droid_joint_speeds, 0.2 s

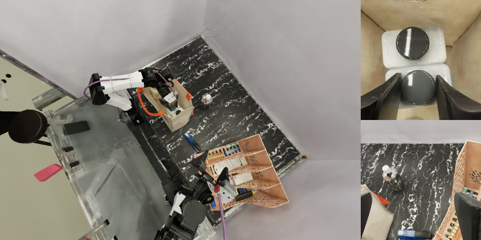R joints 29 47 90 -49 12 16, 201 -222 458, 96 28 -10, 25 -94 -23, 91. L joints -14 72 59 -51 54 57, 225 122 183, 7 -85 -52, -100 -8 1, 35. Camera 91 -147 1044, 14 21 -97, 83 -55 0

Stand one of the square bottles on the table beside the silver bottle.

[0.00, 0.00, 0.00, 0.00, 0.00, 0.00, 0.00, 0.00, 0.01, 0.05, -0.04, 0.00, 0.00, 1.00]
